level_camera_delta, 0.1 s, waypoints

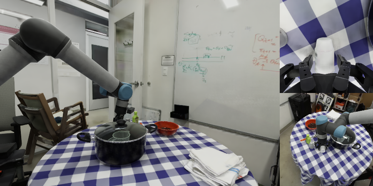R -142 340 843, -20 98 -3, -20 -7 -98, 52. Camera 369, 0 12 99, 100 -2 0

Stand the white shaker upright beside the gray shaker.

R507502499517504543501
